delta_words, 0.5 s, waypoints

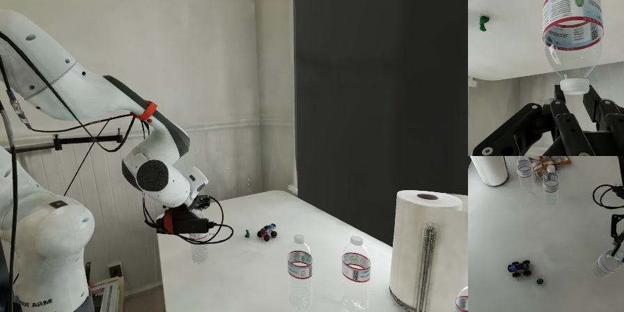R -152 320 749, 9 58 81, -99 0 11, 27. Camera 521, -1 19 98, 100 6 0

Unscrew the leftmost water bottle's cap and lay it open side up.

R right 1 up 5 away 1 tipaway 1 close 27
